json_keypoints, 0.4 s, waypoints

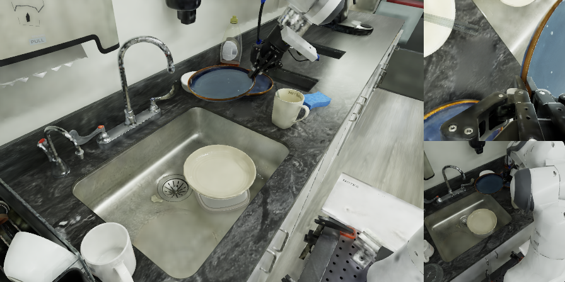R 579 -296 148, 36 38 -85, 55 65 53, 6. Camera 205 449 542, 44 -63 -64, -80 -60 5
{"arm": {"points": [535.6, -342.2, 250.0, 572.1, -304.9, 141.2, 586.3, -288.0, 154.8]}}

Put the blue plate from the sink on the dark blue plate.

{"arm": {"points": [508.4, -465.6, 196.3, 571.0, -445.2, 95.5, 586.1, -440.2, 107.8]}}
